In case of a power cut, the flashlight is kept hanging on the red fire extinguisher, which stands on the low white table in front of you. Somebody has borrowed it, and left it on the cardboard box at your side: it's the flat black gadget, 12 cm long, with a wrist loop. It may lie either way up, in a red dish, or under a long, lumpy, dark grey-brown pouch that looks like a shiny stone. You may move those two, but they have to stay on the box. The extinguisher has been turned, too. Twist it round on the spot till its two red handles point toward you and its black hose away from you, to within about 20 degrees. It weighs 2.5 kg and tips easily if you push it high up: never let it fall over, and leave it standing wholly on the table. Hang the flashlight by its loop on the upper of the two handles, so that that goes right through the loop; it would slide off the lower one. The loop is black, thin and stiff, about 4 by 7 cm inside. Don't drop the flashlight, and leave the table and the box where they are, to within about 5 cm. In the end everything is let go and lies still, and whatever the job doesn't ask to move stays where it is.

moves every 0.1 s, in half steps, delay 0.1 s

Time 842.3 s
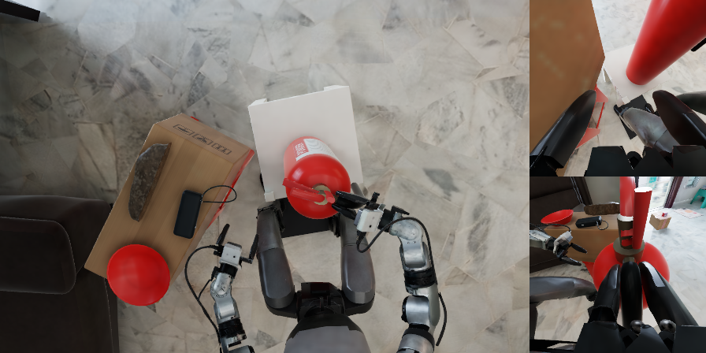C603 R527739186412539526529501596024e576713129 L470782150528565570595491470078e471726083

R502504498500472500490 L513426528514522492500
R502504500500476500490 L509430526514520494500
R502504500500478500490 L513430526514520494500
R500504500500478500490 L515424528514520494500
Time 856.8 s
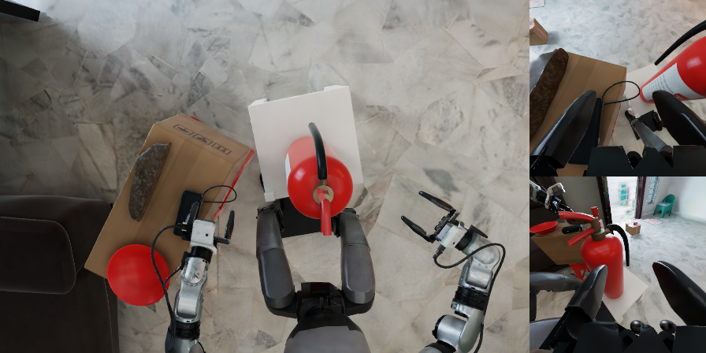C603 R569730185420531551553497585060e591703121 L455741179514573567598499480077e444697106

L430508482490496504500
L438506484492496504500
L444506484494496504500
L444504486494494504500
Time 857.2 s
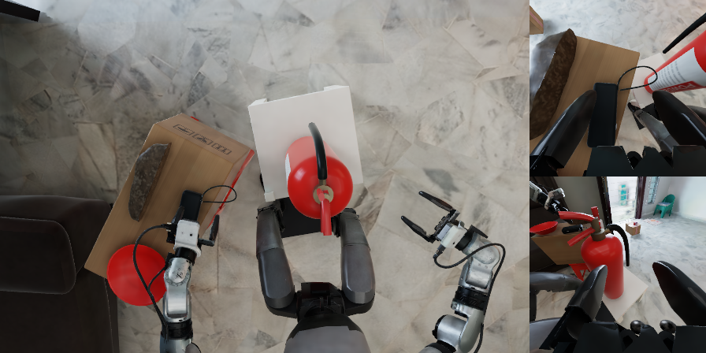C603 R569730185420531551553497585060e591703121 L445745175514579560598499479077e443695106

L450500489496494504500
L456498491498494504500
L462496493
L464494495500494502500
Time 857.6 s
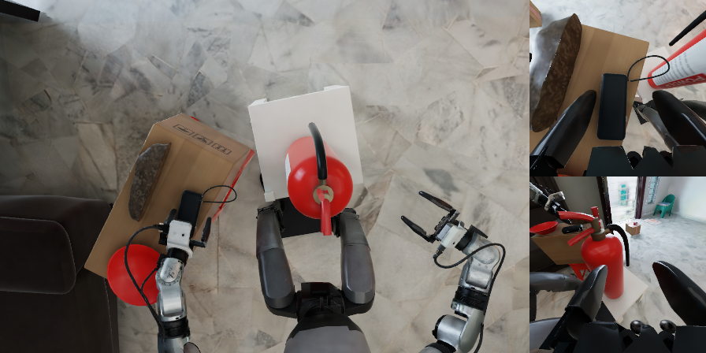C603 R569730185420531551553497585060e591703121 L440747173513581557598499479077e443694106

L466494495498494502500
L468492495498494502500
L472494495
L474494495
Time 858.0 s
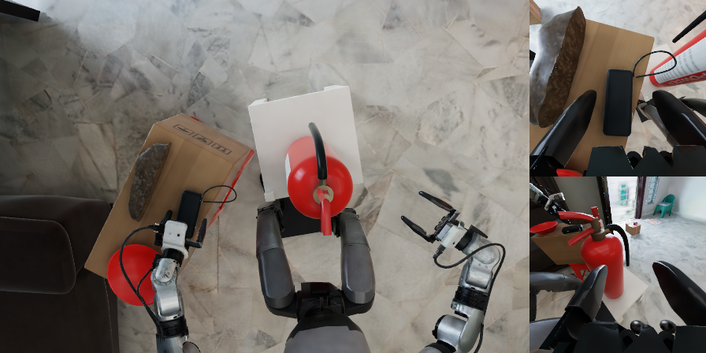C603 R569730185420531551553497585060e591703121 L438748172513582555598499479077e443694107

L474492497
L476492497
L478492499500494502500
L480492499500494502500
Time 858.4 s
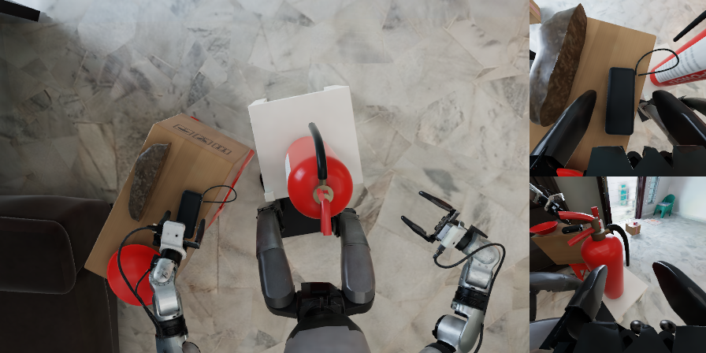C603 R569730185420531551553497585060e591703121 L437748172513582555598499479077e443694107

L482490499500494502500
L484490500502494502500
L484490500502494500500
L486490502
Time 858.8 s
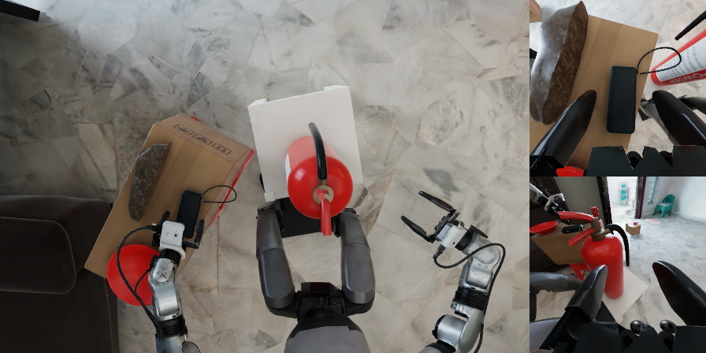C603 R569730185420531551553497585060e591703121 L436748171512583555598500479077e443694107

L488492502
L496494502
L498494502
hold
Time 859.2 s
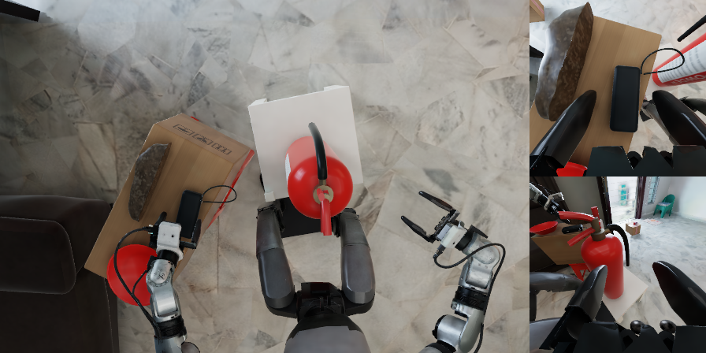C603 R569730185420531551553497585060e591703121 L434747171510583555598500481077e443694107

hold
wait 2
L508526500494504502500
L516554498488508504500
L510576494488508506500
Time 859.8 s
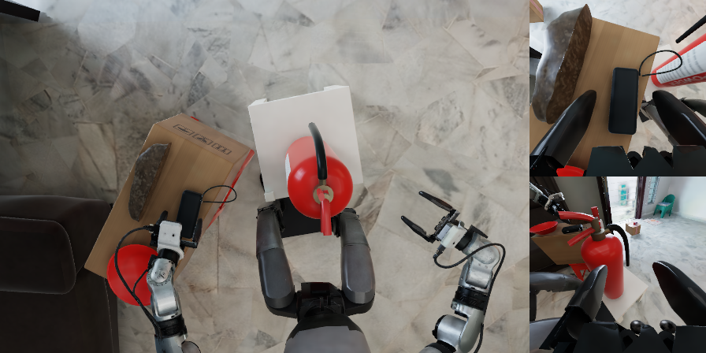C603 R569730185420531551553497585060e591703121 L436750172512583554598499480077e444696108

L502582492490506506500
L496558494494502504500
L492538490496500504500
L494518492498500504460
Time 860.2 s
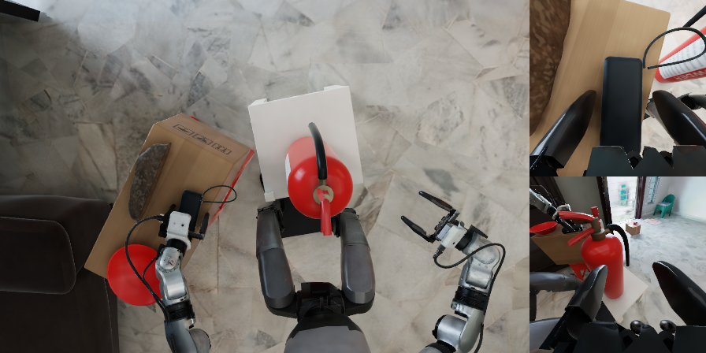C603 R569730185420531551553497585060e591703121 L437760172512585551598499478077e447700112

L502514494498502502460
L502510494496502502460
L502510494496502502460
L502510494496502502460
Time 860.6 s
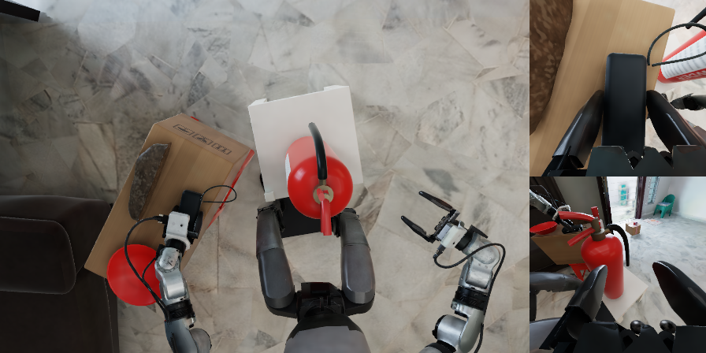C603 R569730185420531551553497585060e591703121 L436760172512585552598500478053e447700112

L502510494496502502460
L514480494506502492490
L524450495514502484490
L550446501525502475490
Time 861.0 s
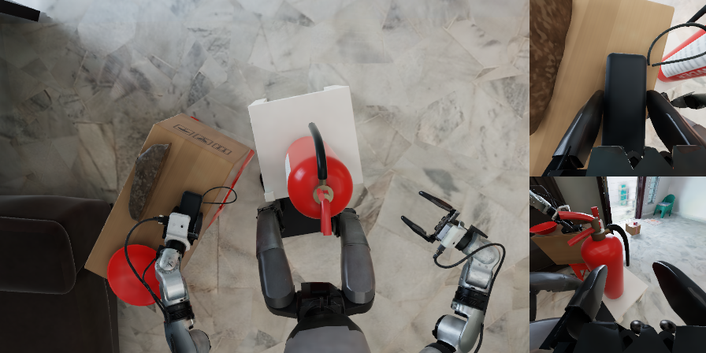C603 R569730185420531551553497585060e591703121 L437760170512585552597500477053e447700110

L567450520535504469490
L577460520539504467490
L572458518539504469490
L570456514541504471490
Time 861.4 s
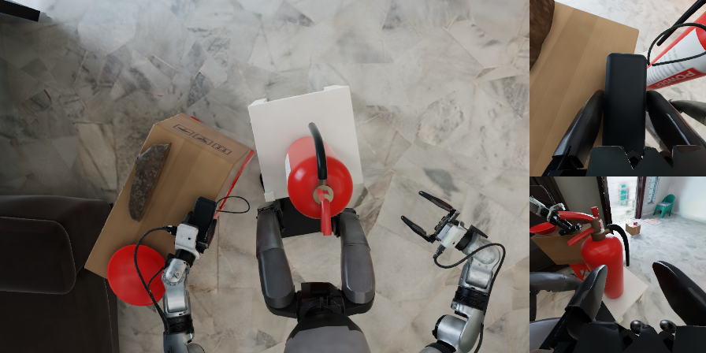C603 R569730185420531551553497585060e591703121 L448756169527574562596486475053e444701101

L568458514543502473490
L566462510545500475490
L568464506545502475490
L566464500547500477490
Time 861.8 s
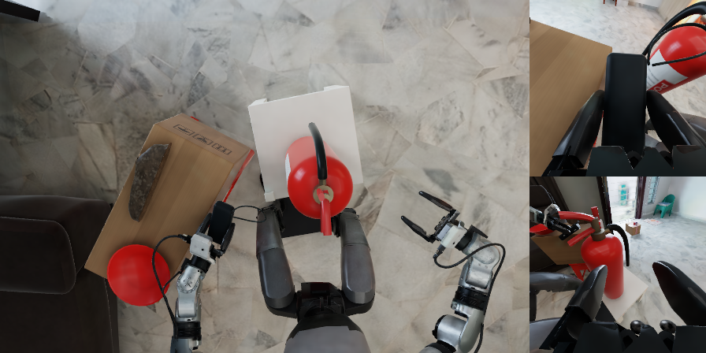C603 R569730185420531551553497585060e591703121 L460754167538555574592477470053e446705095

L566464494547498479490
L570464490544498483490
L572464486542496487490
L556470490534496491490
